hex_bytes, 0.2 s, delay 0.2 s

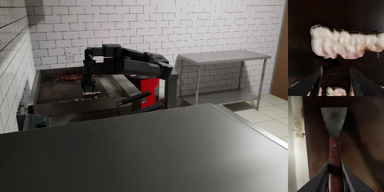R -450 530 2047, 7 84 -53, -98 -3 -17, 24. L -397 601 1721, -3 100 4, 97 2 26, 50. Base. Camera 995, 0 34 94, 100 0 0

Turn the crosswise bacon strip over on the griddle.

7E77FD820800800800FFF7FA7F381C80D7FC7FA80E800800800
